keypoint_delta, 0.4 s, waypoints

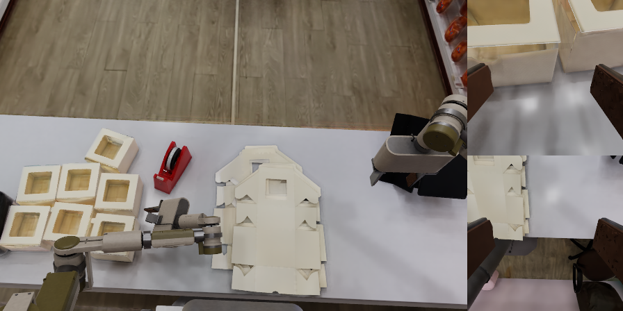R 405 853 386, -1 100 -2, 100 1 -2, 84. L -270 1197 380, -75 64 17, 20 -2 98, 84. Camera 1284, 1 88 47, 100 -2 0

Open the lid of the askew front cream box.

R500500500 L496502501499501494501499502
